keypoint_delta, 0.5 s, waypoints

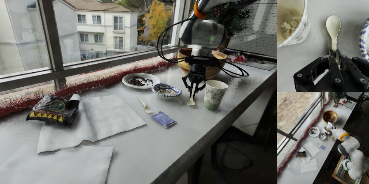R 276 369 712, -13 94 -32, -93 0 37, 11. Camera 384, 2 45 89, 100 -3 0

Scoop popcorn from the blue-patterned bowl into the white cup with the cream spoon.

R500452500490499501509499494
